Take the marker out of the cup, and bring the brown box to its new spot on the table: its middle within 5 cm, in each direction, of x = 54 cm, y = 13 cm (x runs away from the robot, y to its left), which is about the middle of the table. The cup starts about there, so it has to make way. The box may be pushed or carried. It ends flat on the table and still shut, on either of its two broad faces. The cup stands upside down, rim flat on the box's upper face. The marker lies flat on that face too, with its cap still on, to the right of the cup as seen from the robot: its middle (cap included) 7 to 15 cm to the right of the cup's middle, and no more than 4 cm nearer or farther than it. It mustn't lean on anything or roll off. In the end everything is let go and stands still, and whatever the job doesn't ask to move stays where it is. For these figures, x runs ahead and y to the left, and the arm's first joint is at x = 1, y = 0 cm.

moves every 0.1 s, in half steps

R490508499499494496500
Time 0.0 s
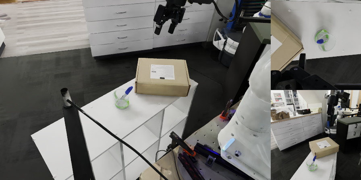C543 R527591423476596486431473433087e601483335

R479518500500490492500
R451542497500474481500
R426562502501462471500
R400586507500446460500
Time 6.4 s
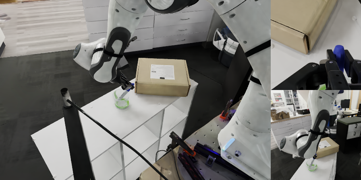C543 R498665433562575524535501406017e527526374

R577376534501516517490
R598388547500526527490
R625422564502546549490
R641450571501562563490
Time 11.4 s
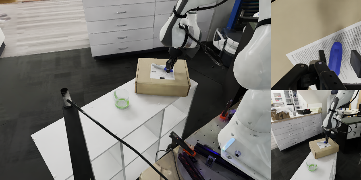C543 R550668470490599505449500414040e575513401

R461404444470436468500
R447416429466420456519
R437432420467410446519
R434454417475406438540
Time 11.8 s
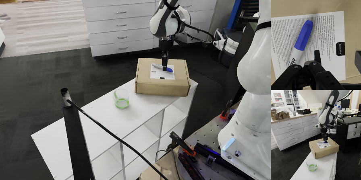C543 R540658460512599490487491401056e566507393

R437470420483404434536
R440482425494406431527
R442488432505406430518
R441496440519406433508
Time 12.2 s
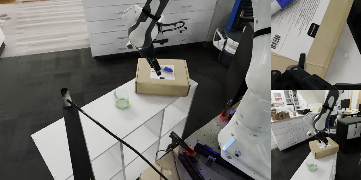C543 R528655446545589501535483408087e552508385

R439498446528406437500
R436502449538404445500
R436502449544404453500
R436504449550402465500
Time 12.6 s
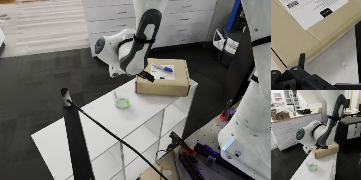C543 R516658436556571542573482434087e538512373

R436504449551400476500
R436506451552398489500
R435508453549398498500
R434514455544400507500
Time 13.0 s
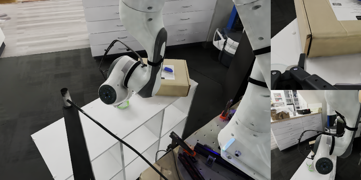C543 R505661427526553581597486478087e528515360

R432520456539402516500
R427536459533406523500
R423552457525410527500
R427568465517426526500
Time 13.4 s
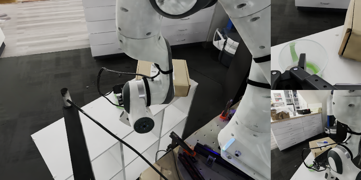C543 R496665421485541590598492520087e522520351

R434580471512442523500
R447570482505464518500
R457556491502480513500
R465534498500490513500
